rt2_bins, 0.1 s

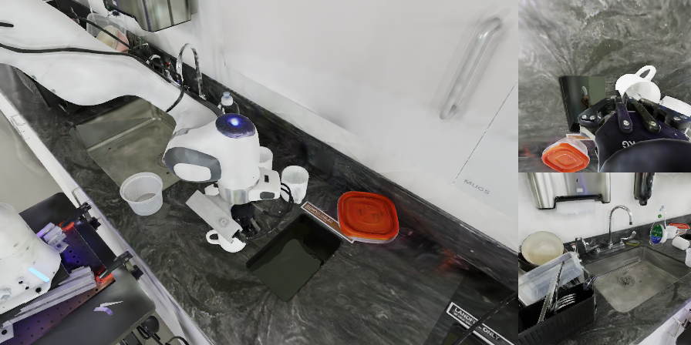R 418 -388 223, 1 0 -100, 1 100 0, 6. Camera 102 -749 924, 51 49 -71, 70 -72 1

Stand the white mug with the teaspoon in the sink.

0 127 131 136 128 128 128 255
